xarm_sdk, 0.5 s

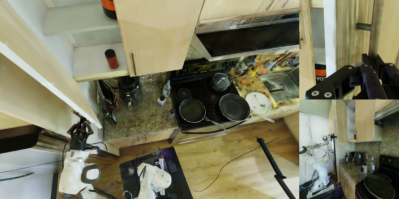R 394 285 724, 95 -30 1, 30 95 -2, 13. Camera 54 12 1446, 42 -13 -90, -31 -95 0
arm.set_servo_cartesian([393.8, 285.3, 724.5, -70.9, 89.0, -88.6])
arm.set_gripper_position(127)

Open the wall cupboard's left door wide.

arm.set_servo_cartesian([391.7, 290.7, 724.7, -172.7, 89.6, -189.9])
arm.set_gripper_position(0)
